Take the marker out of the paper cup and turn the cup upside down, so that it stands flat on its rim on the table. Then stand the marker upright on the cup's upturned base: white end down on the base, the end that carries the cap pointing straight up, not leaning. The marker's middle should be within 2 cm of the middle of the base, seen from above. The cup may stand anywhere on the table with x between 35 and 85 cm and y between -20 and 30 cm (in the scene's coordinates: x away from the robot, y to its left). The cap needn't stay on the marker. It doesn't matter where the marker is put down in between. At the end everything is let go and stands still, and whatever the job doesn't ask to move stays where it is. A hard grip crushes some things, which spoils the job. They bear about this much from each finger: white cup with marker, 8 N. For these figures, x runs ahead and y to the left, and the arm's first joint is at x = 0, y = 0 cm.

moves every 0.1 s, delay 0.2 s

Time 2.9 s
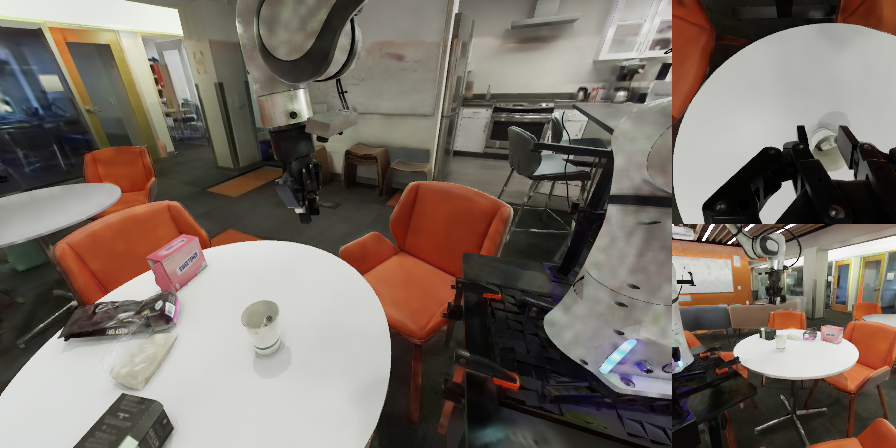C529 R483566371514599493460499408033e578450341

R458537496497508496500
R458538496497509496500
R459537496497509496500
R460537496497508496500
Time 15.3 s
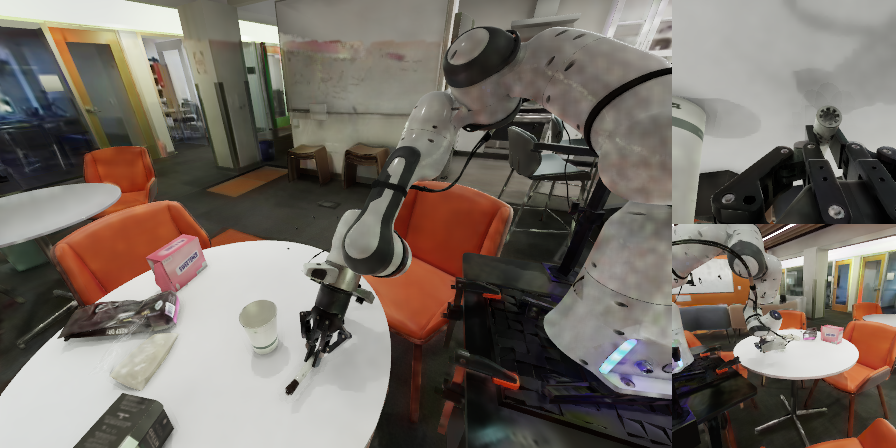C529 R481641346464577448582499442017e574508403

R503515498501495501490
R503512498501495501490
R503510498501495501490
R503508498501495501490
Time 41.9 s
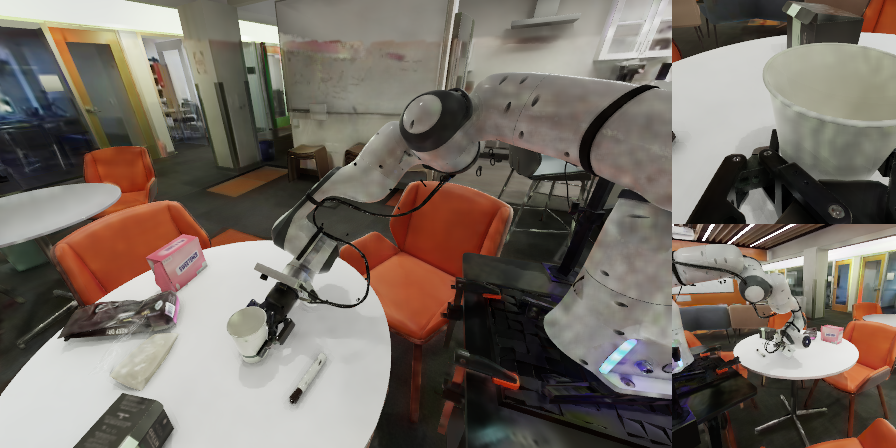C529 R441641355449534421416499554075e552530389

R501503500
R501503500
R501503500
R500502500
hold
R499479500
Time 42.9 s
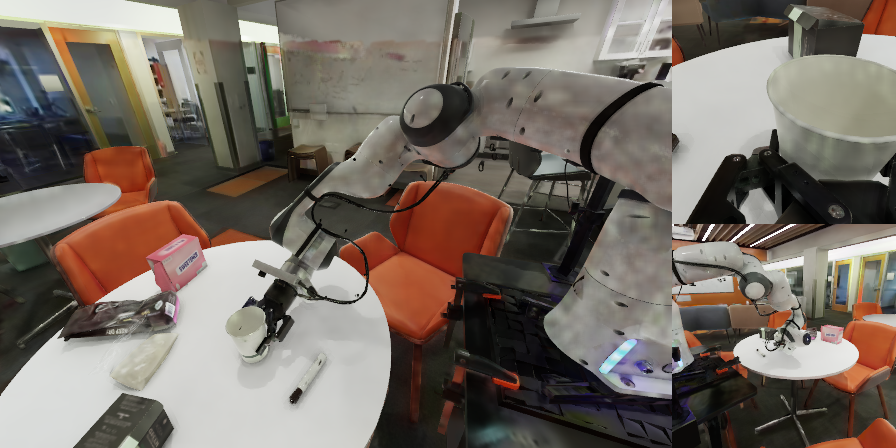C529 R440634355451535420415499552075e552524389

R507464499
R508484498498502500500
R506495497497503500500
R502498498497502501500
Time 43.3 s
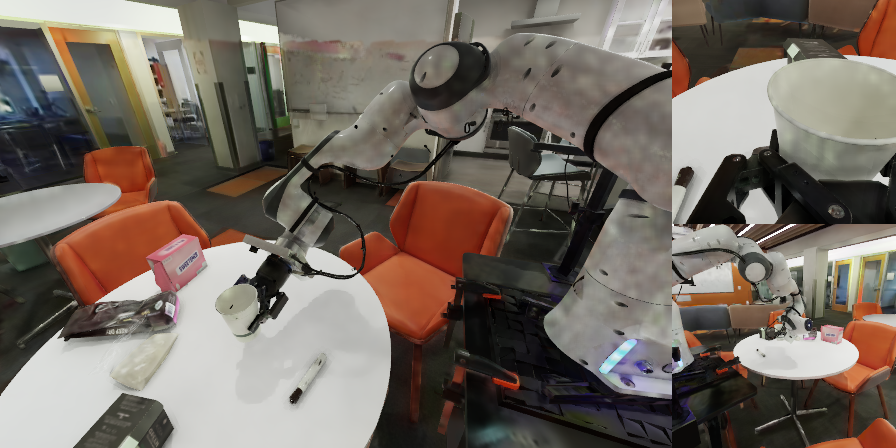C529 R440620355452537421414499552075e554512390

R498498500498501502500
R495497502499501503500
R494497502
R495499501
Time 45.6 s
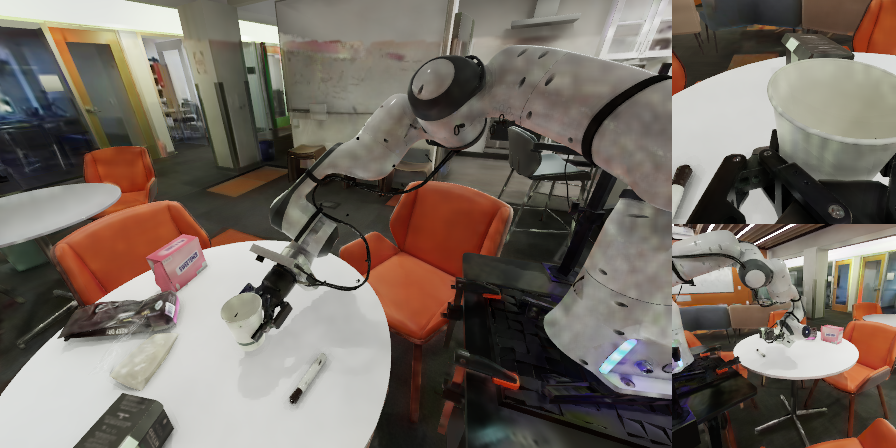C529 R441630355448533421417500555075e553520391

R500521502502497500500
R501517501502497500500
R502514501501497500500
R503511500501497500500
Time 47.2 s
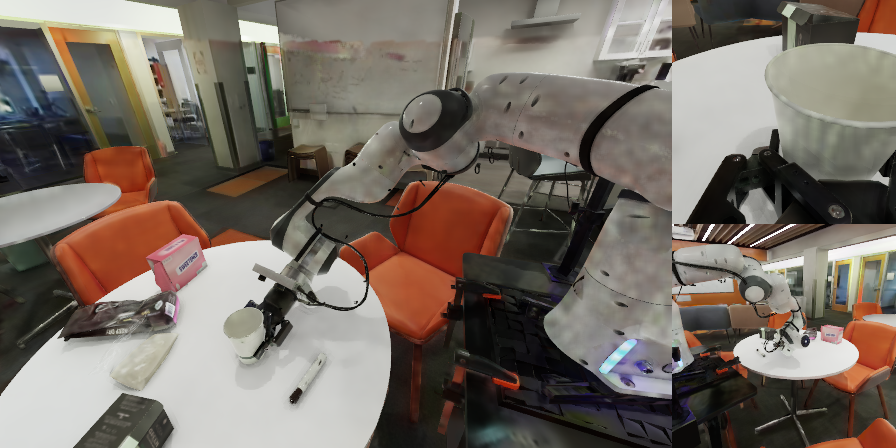C529 R439641355448534422417499555076e551530388

hold
R500498500
hold
hold
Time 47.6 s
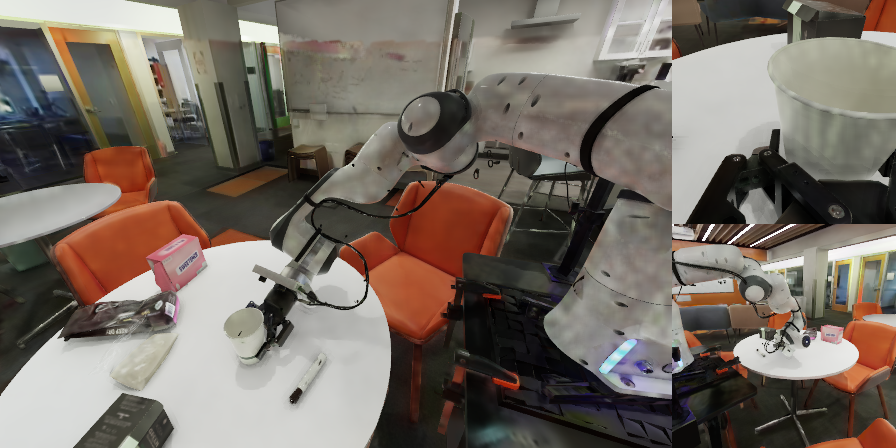C529 R440642354450534421415499553076e550530388

hold
hold
hold
hold
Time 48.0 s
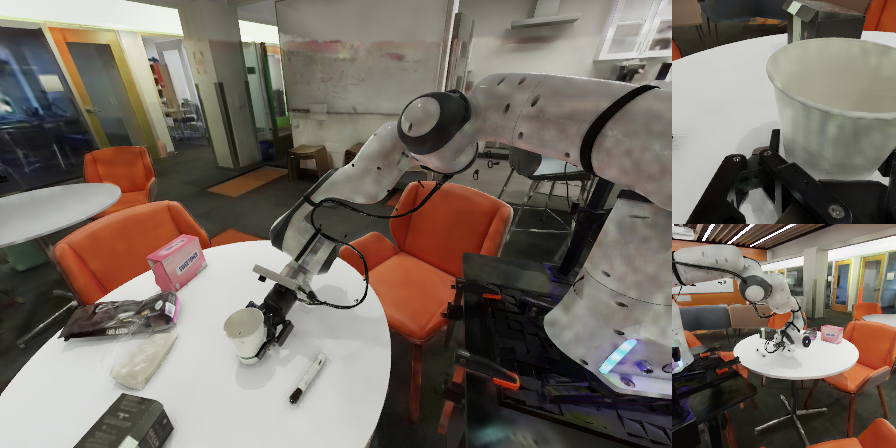C529 R440642354450534421415500553076e550530387

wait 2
R500498499
R499498498
R499499497
R499499496
R499500496
R499500497
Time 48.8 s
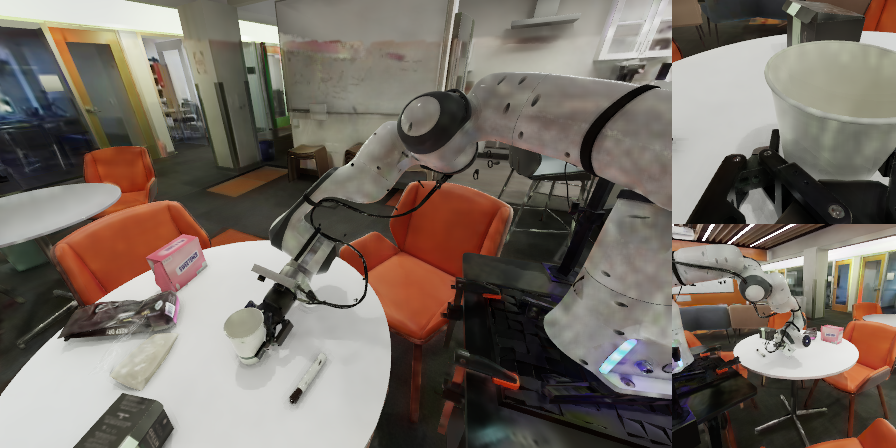C529 R440641354450534420415500553076e550530387

R499500498
hold
hold
hold
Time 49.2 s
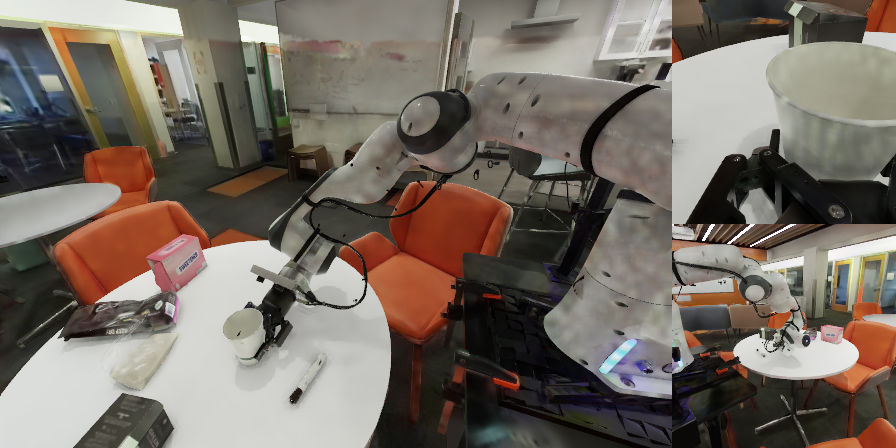C529 R440641353450534420415500553076e550530387

hold
hold
hold
hold
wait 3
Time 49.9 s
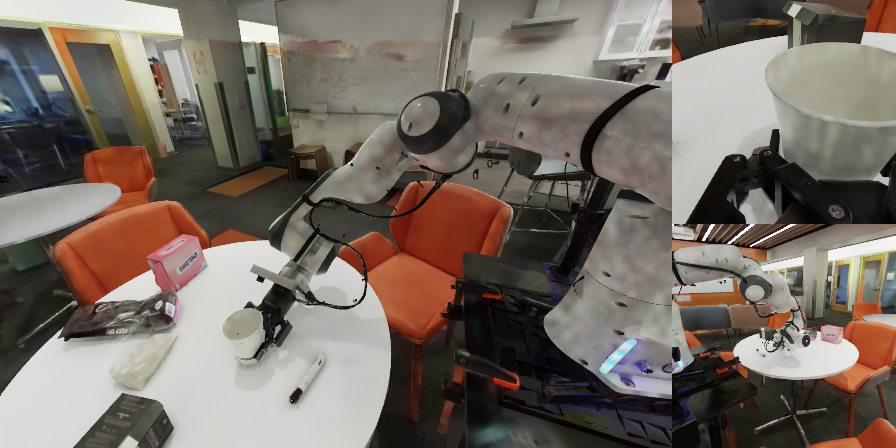C529 R439641353450534420415500553076e550529387

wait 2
R499478497
R497455495
R498436495
R501425497
R506444500
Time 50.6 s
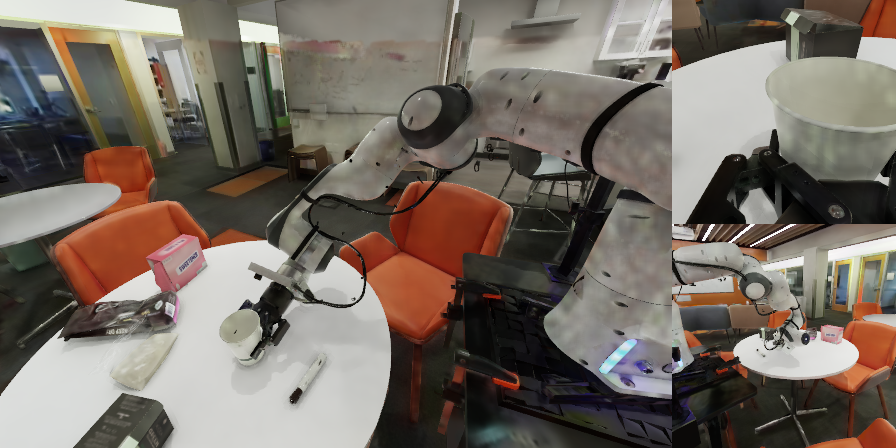C529 R437634352449534421416500554076e550524387

R510466501
R511487501
R509498500
R506501500
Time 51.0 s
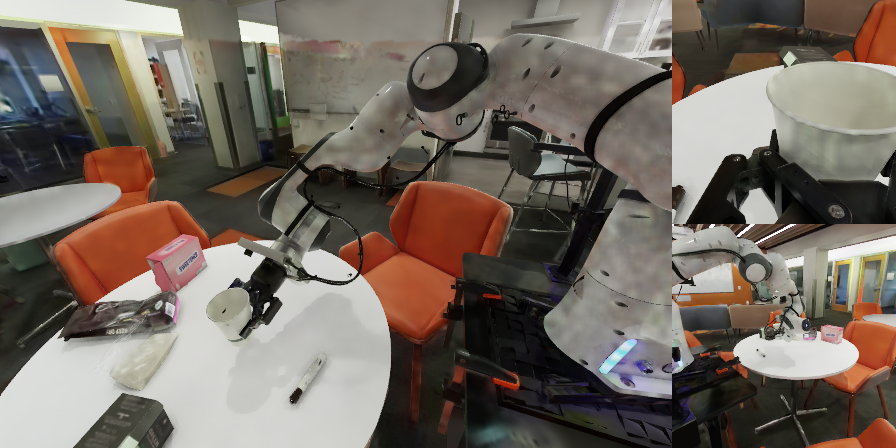C529 R437619352450535421415499553076e552512388

R503500501
R500498502
R498497502
R498497501
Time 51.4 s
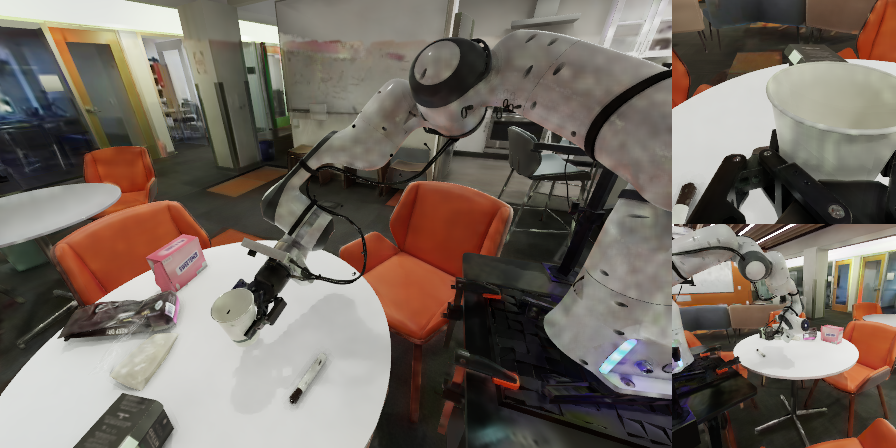C529 R439620352450535421415501553076e553511389

R498498500
hold
hold
hold
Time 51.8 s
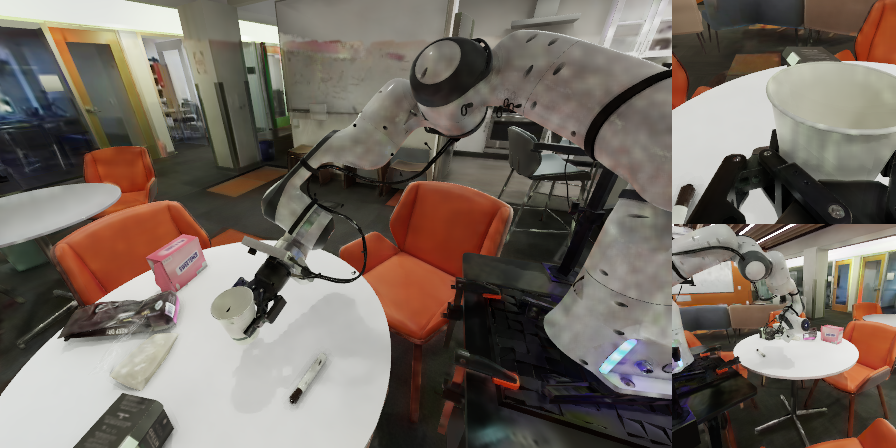C529 R439619352450535421416500554076e553511389

hold
R500501500512492519500
R500501500523483538500
R501502500533477553500
R502504500537474559500
R502505500538473562500
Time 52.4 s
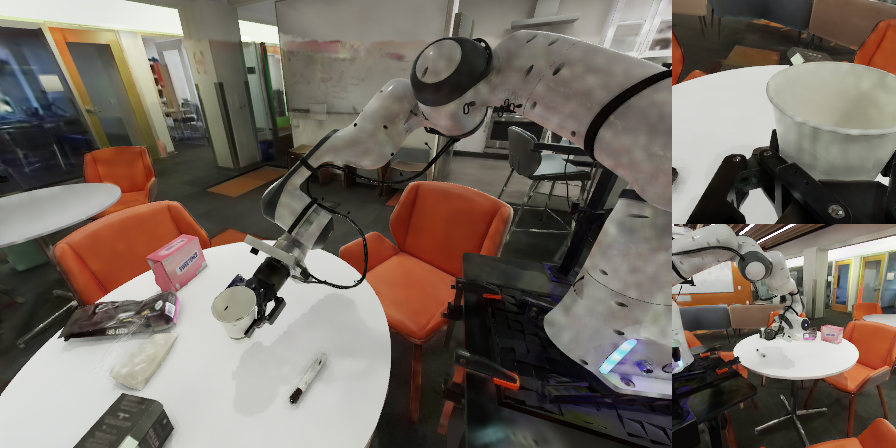C529 R438618352450534421414468540076e554512390

R501505500539473563500
R501505500539473564500
R500505500539473564500
R500505498532478551500e509515509
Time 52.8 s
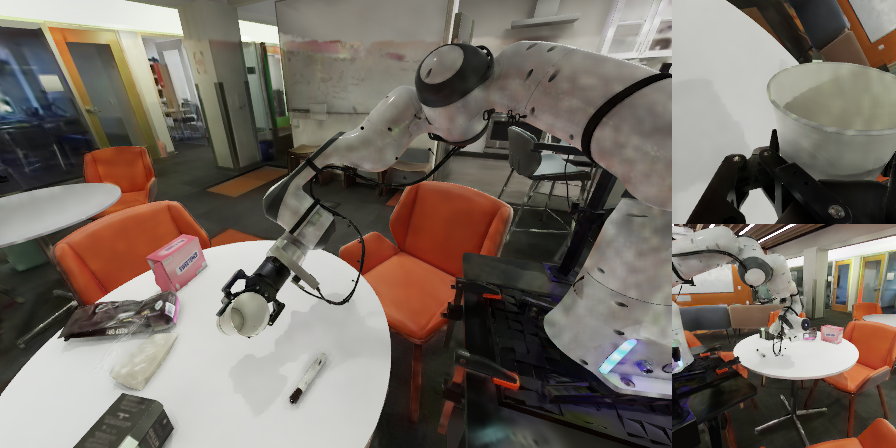C529 R438618352450534421449414495076e558515394

R500505497524484539500e506512506
R500505495519487530500
R500505493517489525500
R500505493516489524500
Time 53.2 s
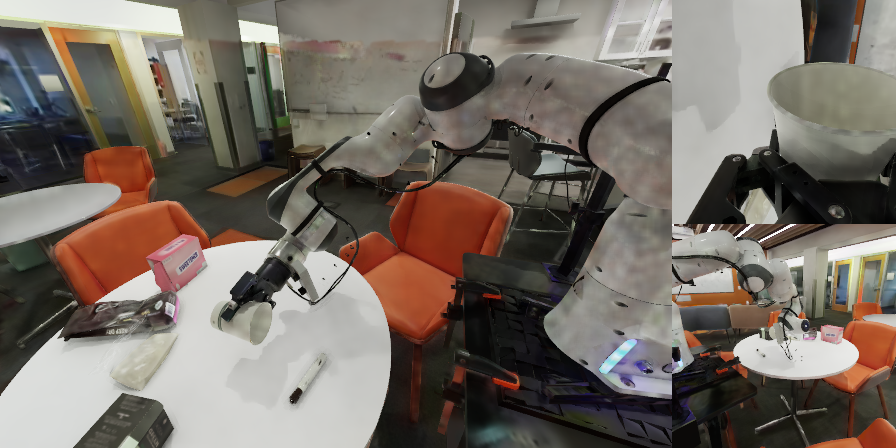C529 R439619351449533420495407464076e560518396

R500505494515490523500
R501505495515490523500
R501505496515491523500
R501505496515491523500
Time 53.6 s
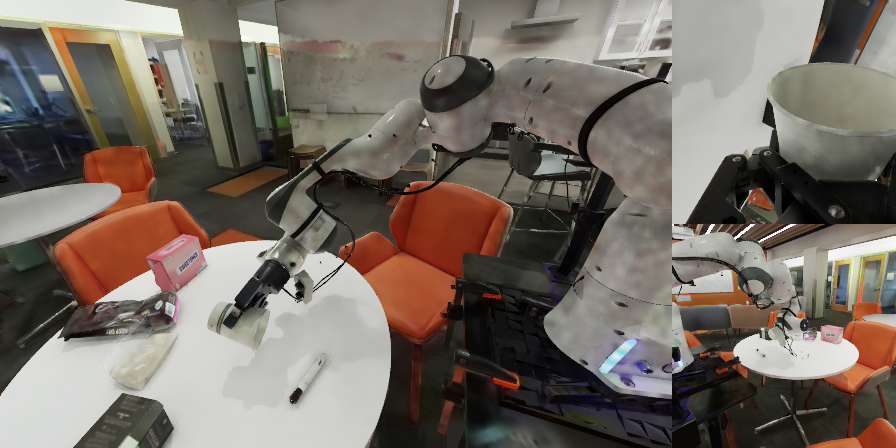C529 R438619349450534420519415452076e561520397

R501505495515490523500
R501505495515490522500
R500505496515490522500
R500505496514491523500
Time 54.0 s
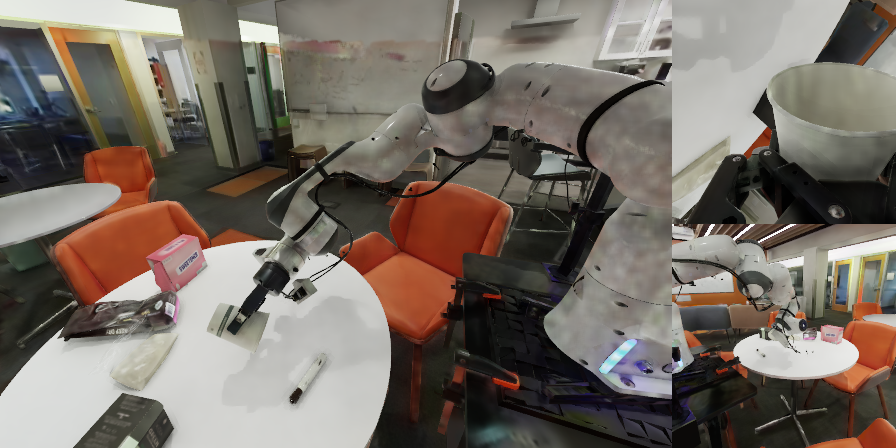C529 R438619347450534420541429443076e562522398

R500504497514491523500
R500504497514491523500e504509503
R500505498515491523500e503508502
R500505498515490523500
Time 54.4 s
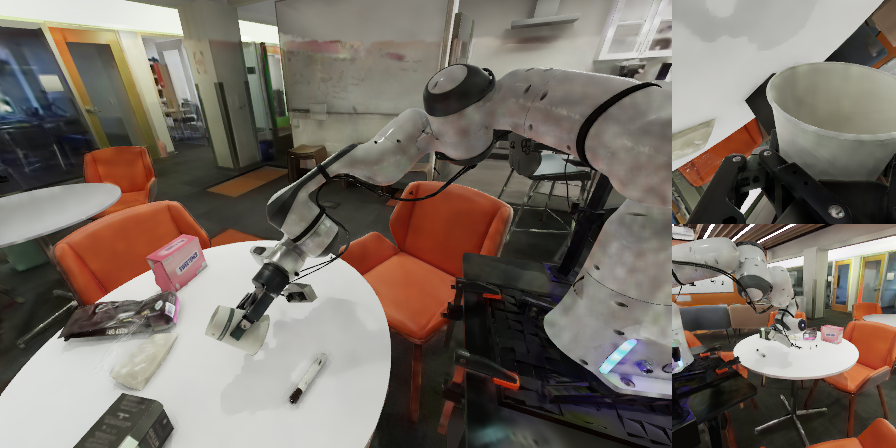C529 R438619346450534420560447440076e563524399

R500504498515490523500
R500504498515490523500
R500504499515491523500
R500505500515491523500
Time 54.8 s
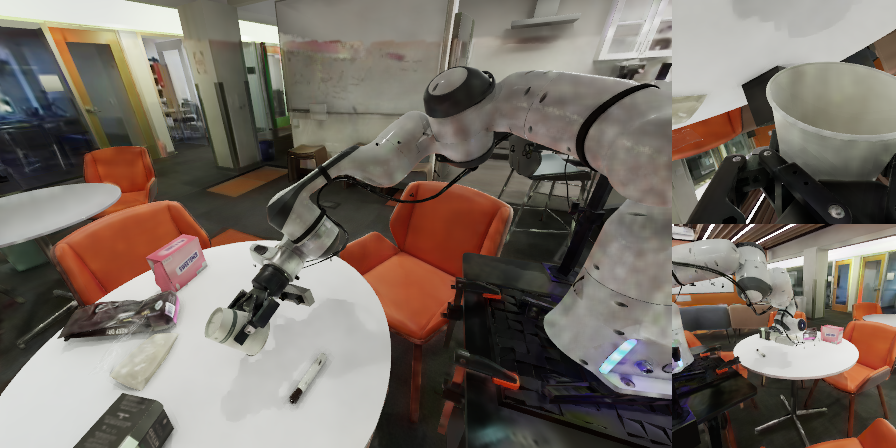C529 R438619345450534420575470441076e564525399

R500504500514491523500e504508502
R500504500510493517500e502505501
R500504500507496511500
R500504500504498506500
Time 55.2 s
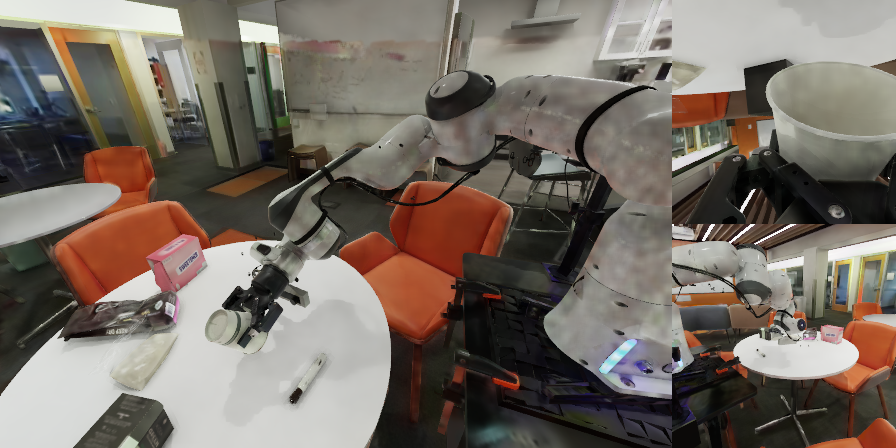C529 R438619345450534420583494445076e565527400

R500504500503499504500
R500504500502499503500
R500504501502499502500
R500503501
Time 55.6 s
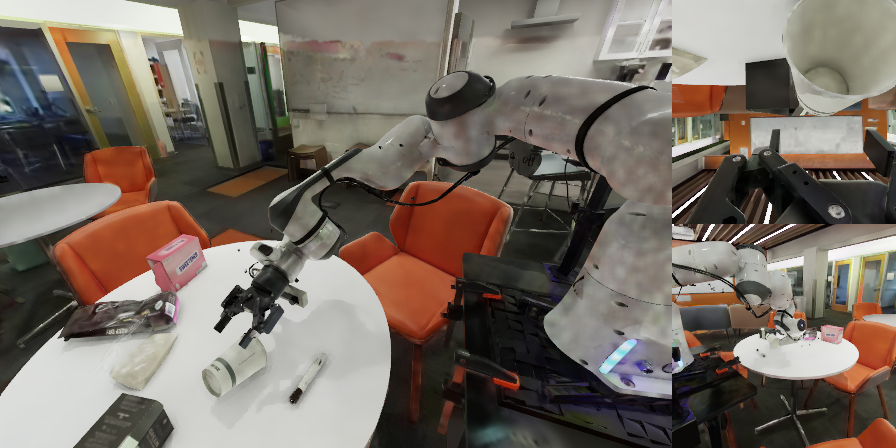C529 R438619345450534420584498446076e565527400

R500503501
R500503501
R500502501
hold
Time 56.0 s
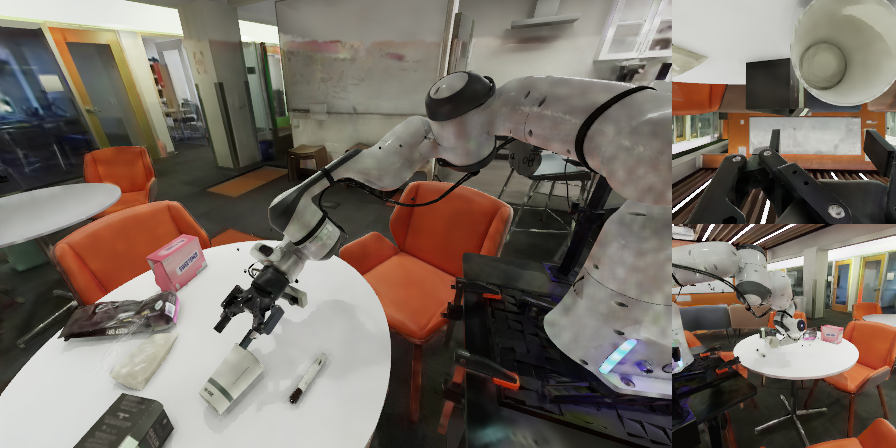C529 R438620345450534421585500447076e565527400

hold
hold
hold
hold
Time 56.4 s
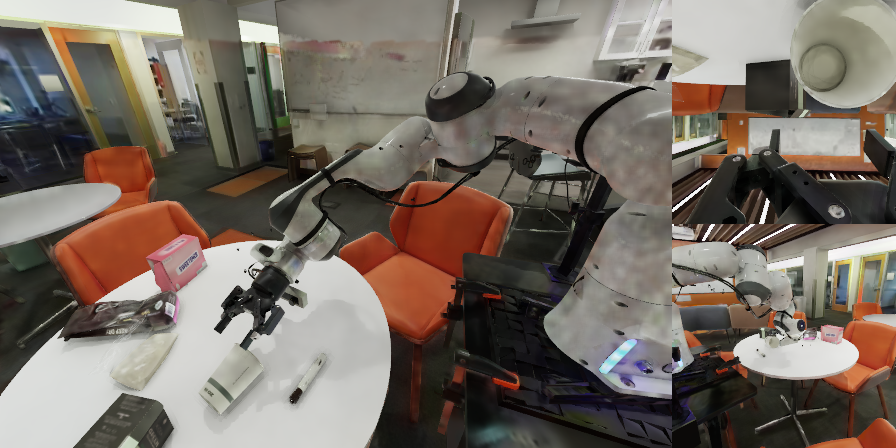C529 R439620345450535421585500447076e565527400

R497496497507500496512
R495492494514501491512
R494487489520500487509
R496482485524499483500
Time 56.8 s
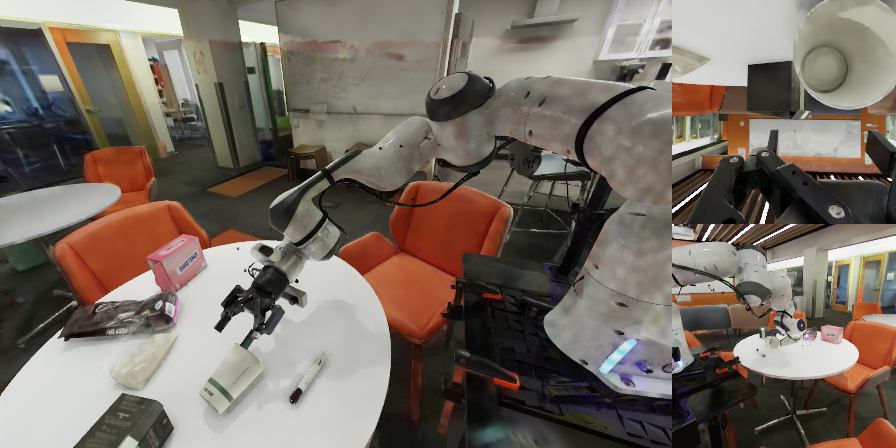C529 R437621346449537423584501445088e564524399

R499481485527498481500
R502483488529499481500
R504487492530499481500
R506489495529500481500
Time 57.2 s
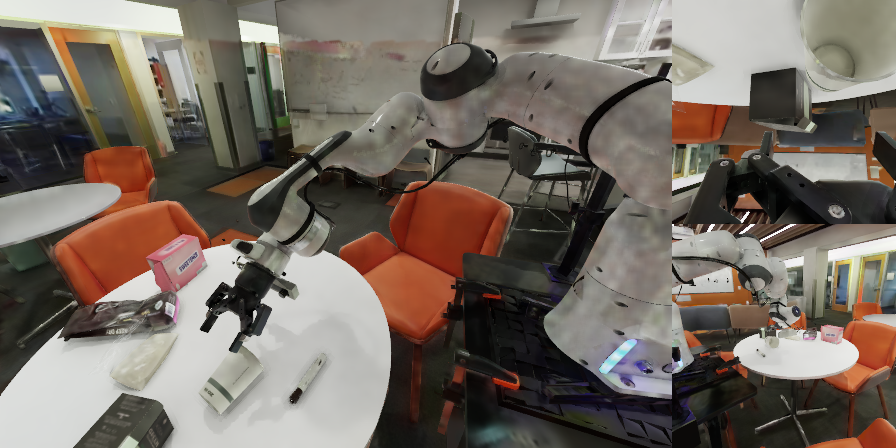C529 R433617339456558431584500446088e555511390

R506492496529501481500
R504493497529502482500
R503494495528503483500
R500494493527503484500
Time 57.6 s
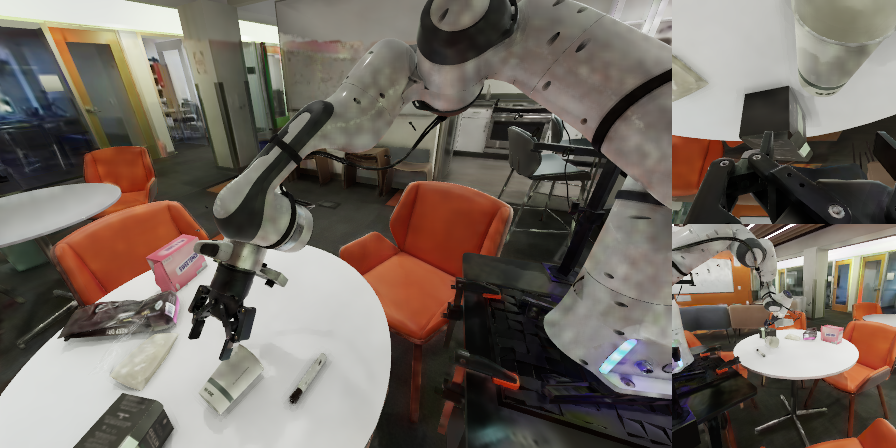C529 R433616335469580449585500448088e545495372

R498495492526503484500
R497496492525503484500
R495498492525503484500
R494500492524503484500
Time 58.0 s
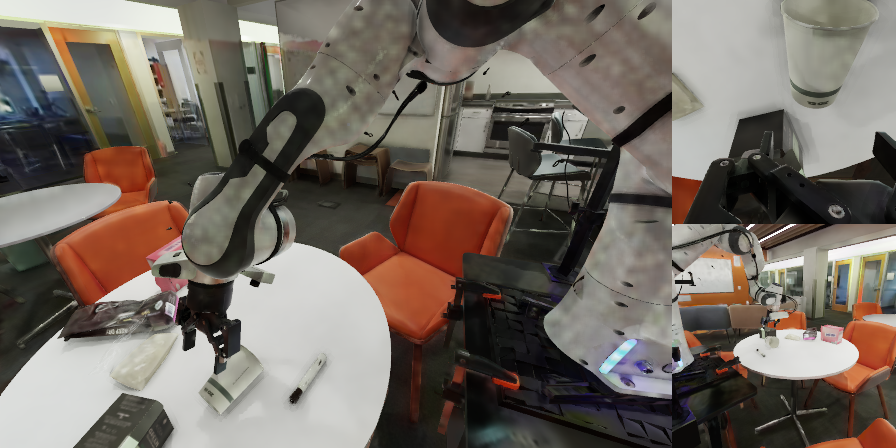C529 R433618329485596476585500448088e538488348

R493503493524503485500
R490506494523504486500
R489509497517504490500
R488512499514503492500
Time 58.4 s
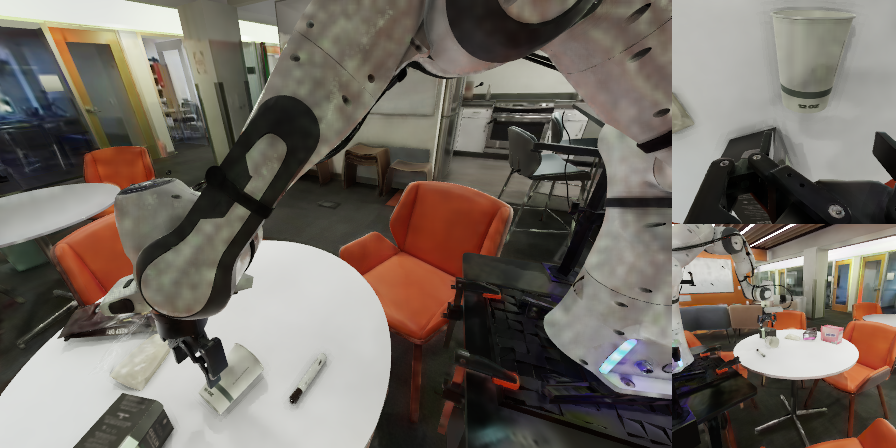C529 R433618326499600496585499448088e535490335

R489513502511503494500
R490511504509503495500
R491509503508503495500
R492507501508503495500
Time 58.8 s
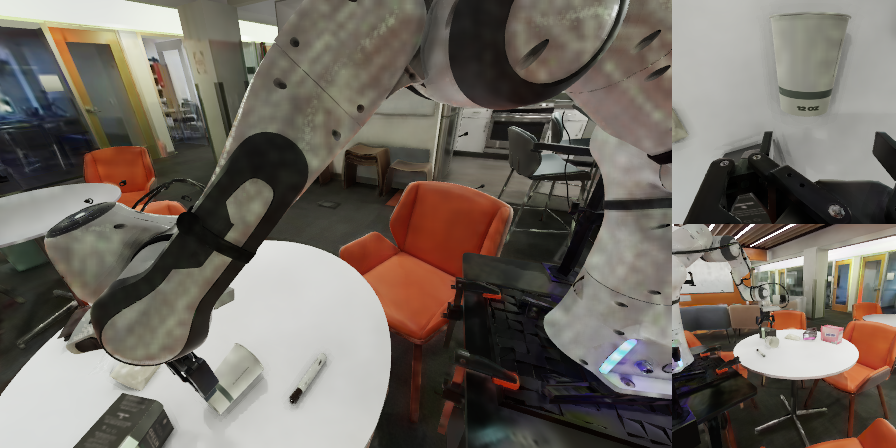C529 R432622324505600508585500448088e532497327

R492506499508503496500
R492505498508503497500
R493503498506503498500
R494500500504503498500
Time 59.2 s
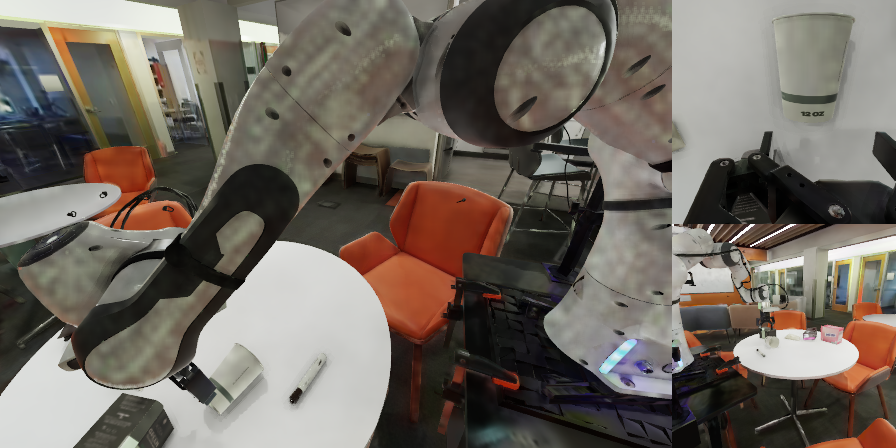C529 R431625324510598515585499447088e530503325

R495498501502503499500
R496496502502502499500
R497496502
R497496500
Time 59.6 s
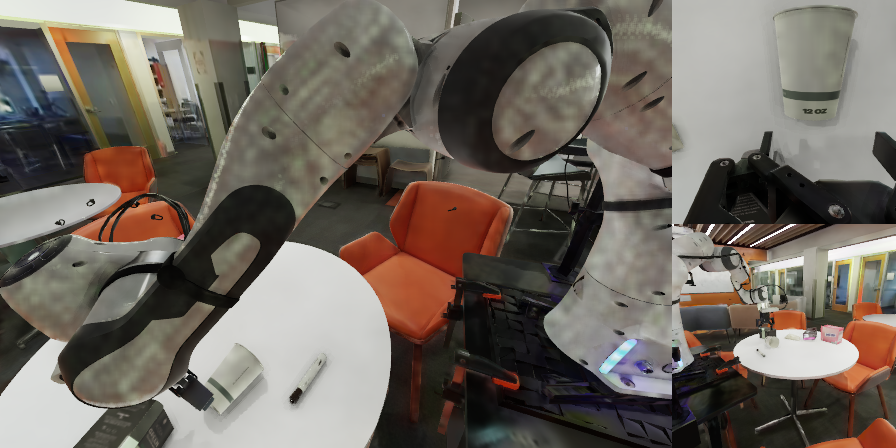C529 R430626324511598517585500447088e530506323

R498498499
hold
hold
hold
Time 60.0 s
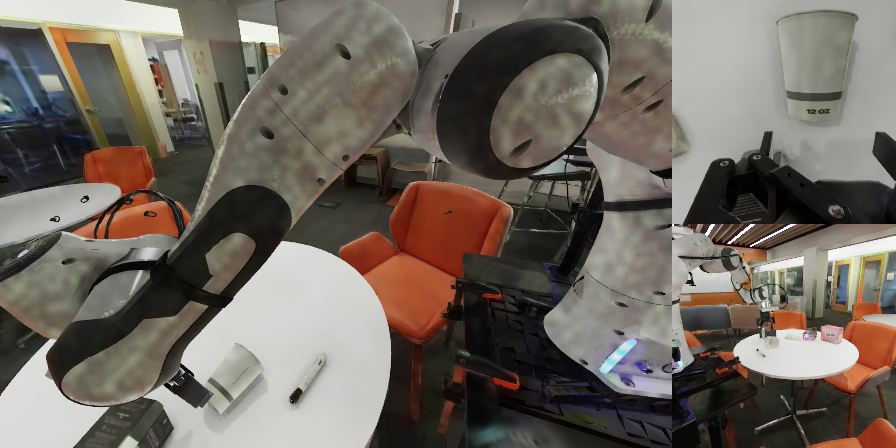C529 R429624324512598518584500446088e529507323

hold
hold
hold
hold
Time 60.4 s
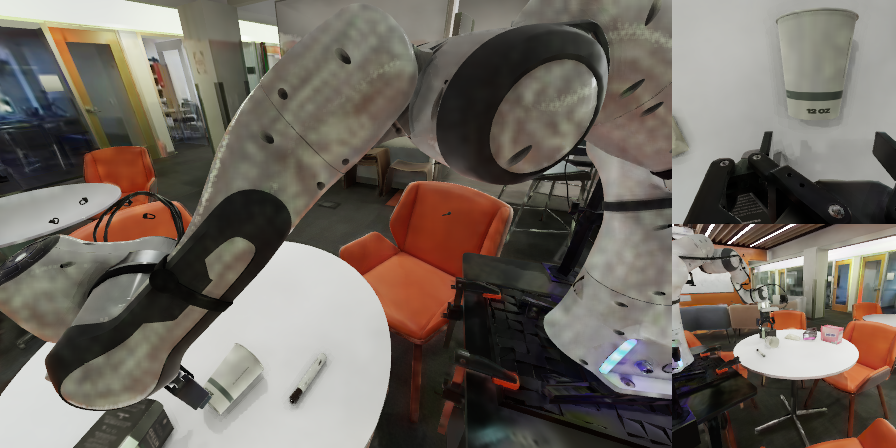C529 R430625324512598518584500446088e529508322

hold
R503511502
R504523504
R505533506
R504539507
R501539507
R499535506498500503500
R496525504498500503500
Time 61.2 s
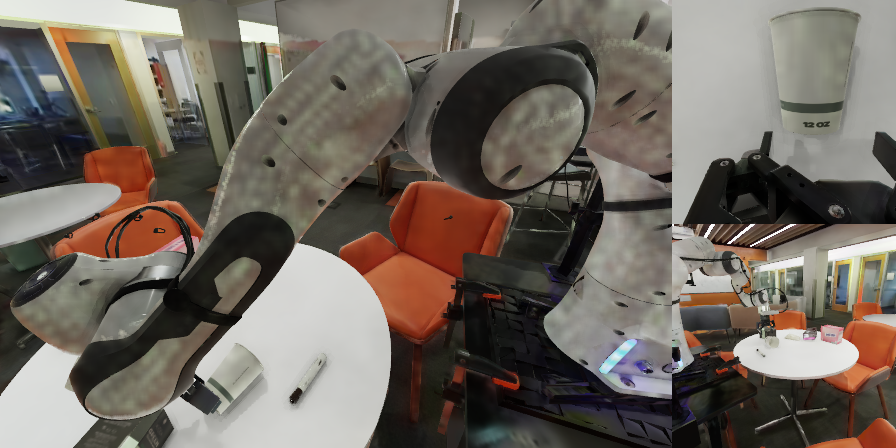C529 R433634326514597519584499446088e529512323

R495520503498500503500
R494516502498500503500
R494514502498499503500
R495512501
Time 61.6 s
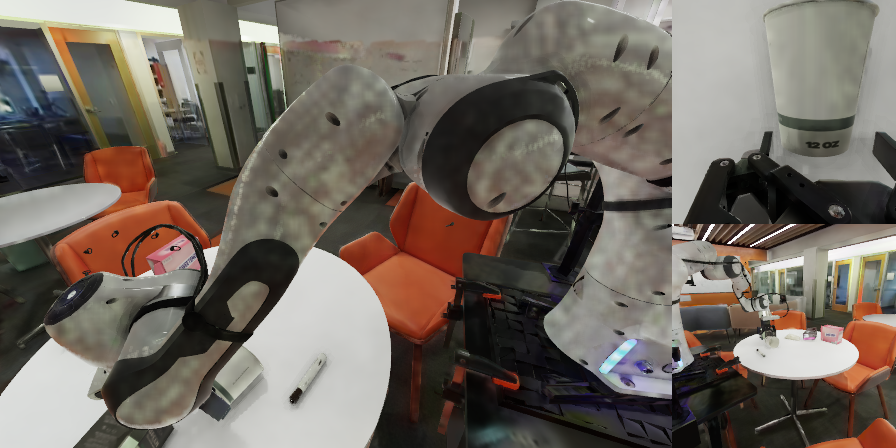C529 R434641328514597519584499445088e528516323

R495512501
R495512501
R495512501
R495513502
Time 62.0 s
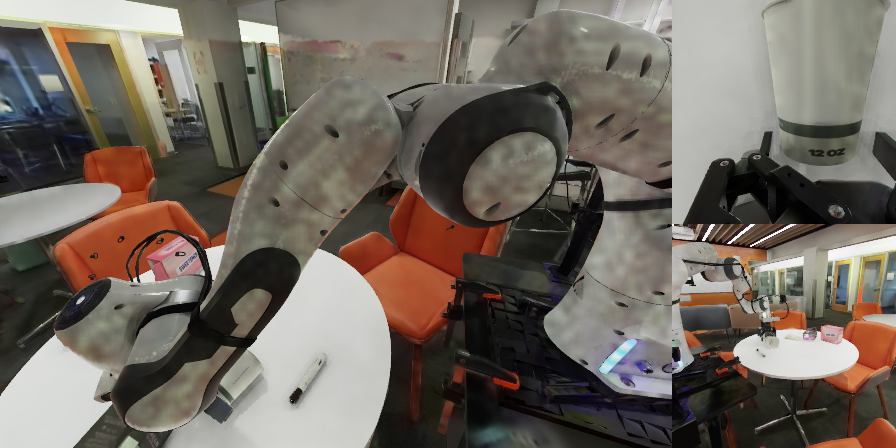C529 R434644328513597518584499445088e528518324

R495511501
R494508501
R494505501
R494503500
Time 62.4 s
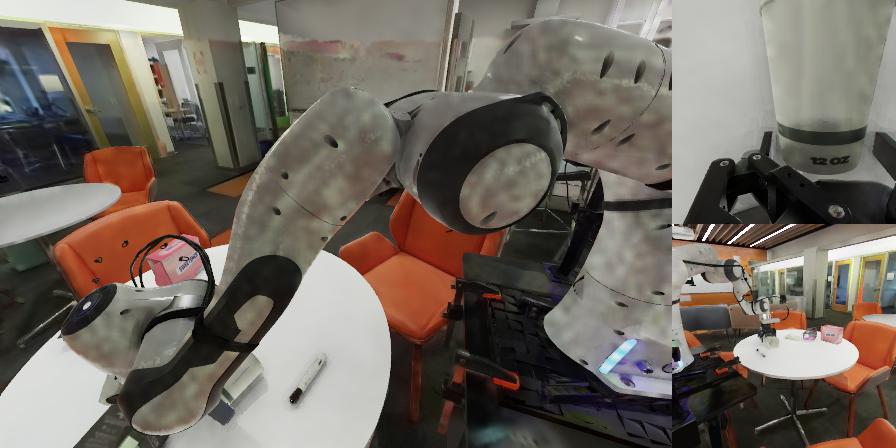C529 R434646328513597518584499445088e528519324

R494503500
R495503500
R496503500
R498503500
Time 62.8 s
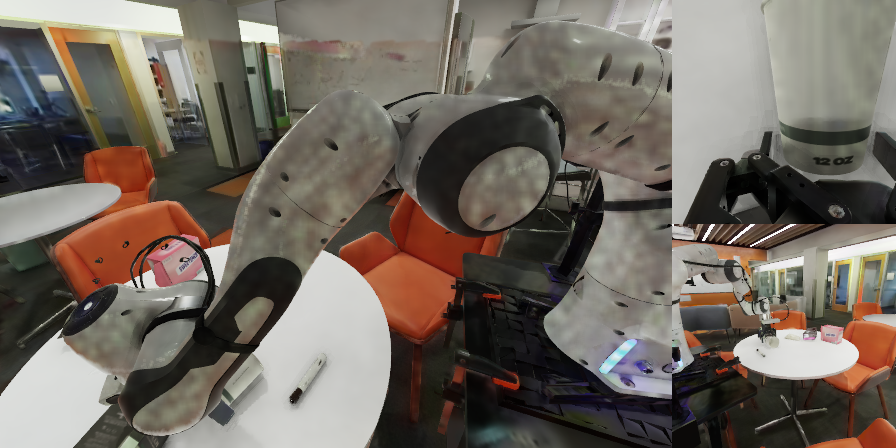C529 R433646328512598518584500445088e528520324

R499502499
hold
hold
hold
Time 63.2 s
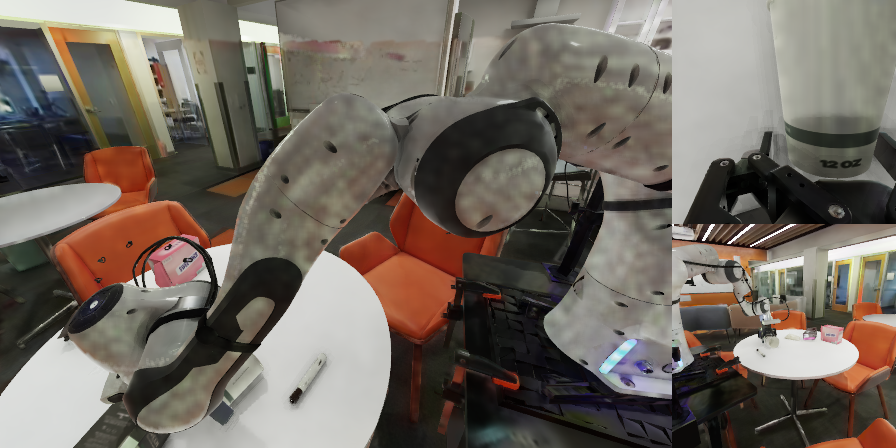C529 R433647329511598517584500446088e528520325

hold
hold
hold
hold
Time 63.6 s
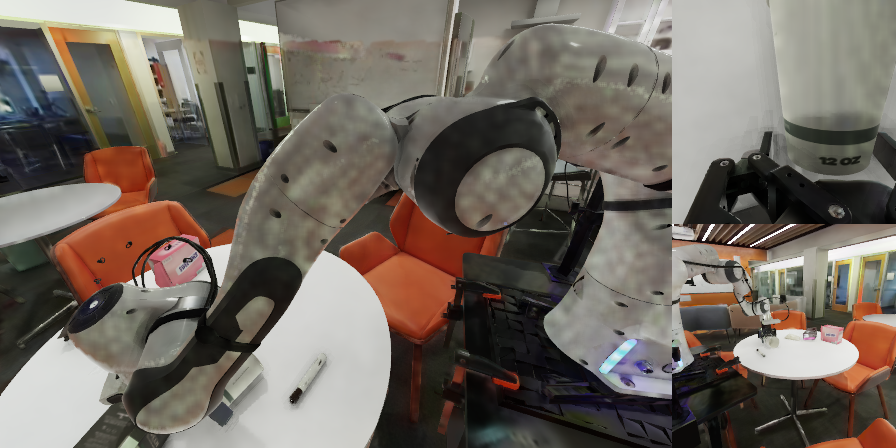C529 R433647328511598517584500446088e528520325

R500499501501500499481
R500499501501500499481
R501500501501500499484
R502500501501500499494
R502500501
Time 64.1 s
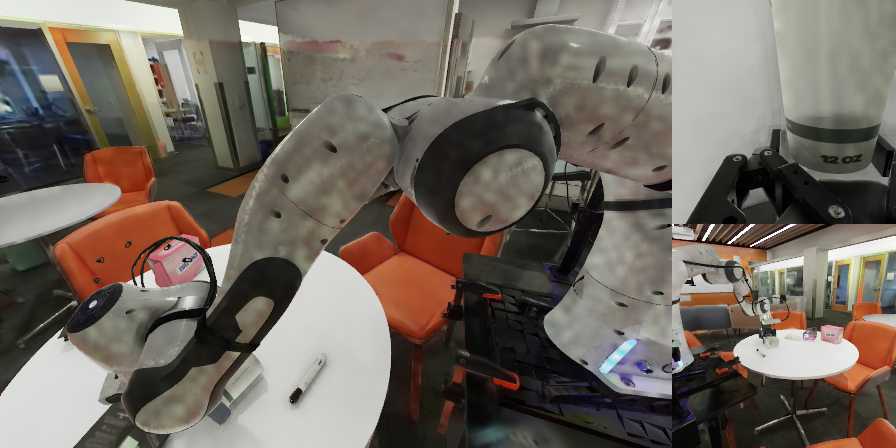C529 R432647328510598517584500446068e528521325

R502499501
hold
hold
hold
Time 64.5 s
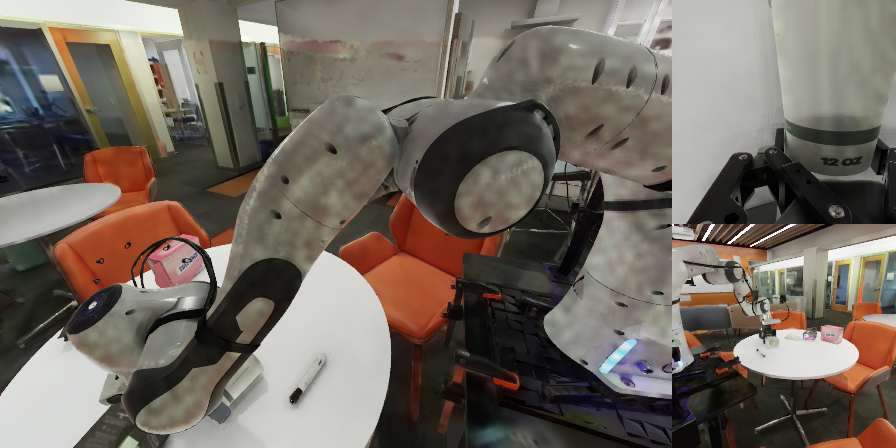C529 R432647329511598517584500446068e528521325

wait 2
R505497506
R509495512
R515495522504500498500
R521495529508500495500
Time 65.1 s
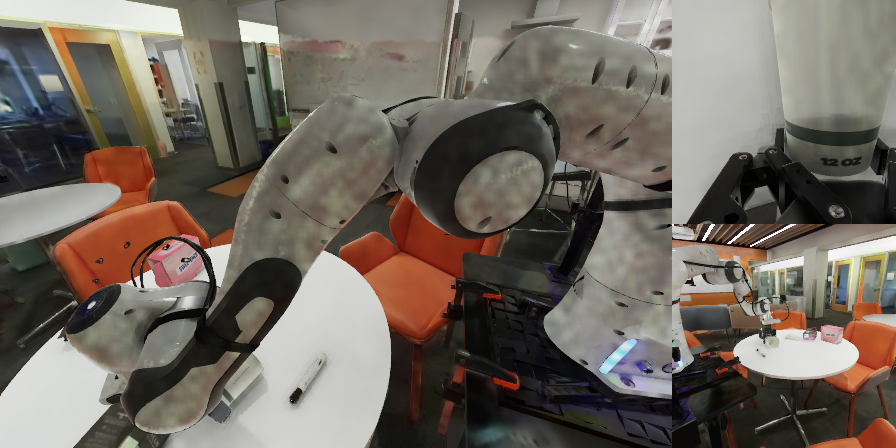C529 R433647329511598518584500446068e528521325

R527495535511501493500
R530493536513501491500
R531493537515501491500
R531493537516501491500
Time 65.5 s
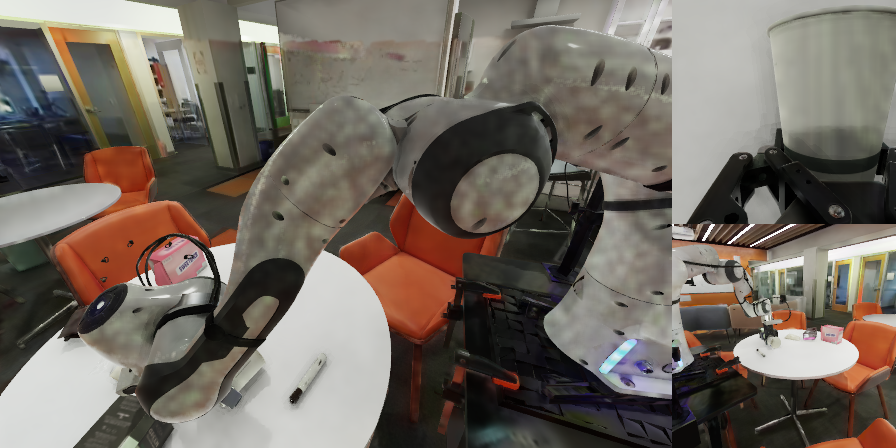C529 R438648339517595526585499447068e528521325

R531494536516501491500
R528496533515502492500
R522498526512502494500
R519499522510501495500
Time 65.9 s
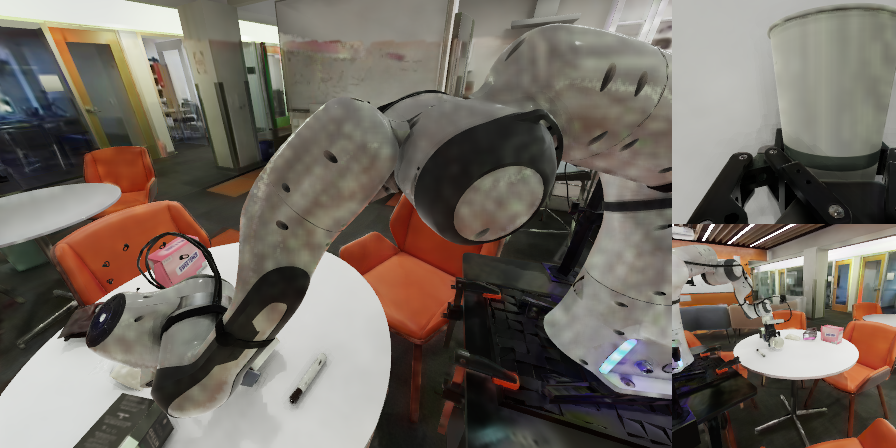C529 R445646350526588540585499447068e528521324

R516499519509501496500
R514499517508501497500
R512499515507501497500
R509499511505501498500
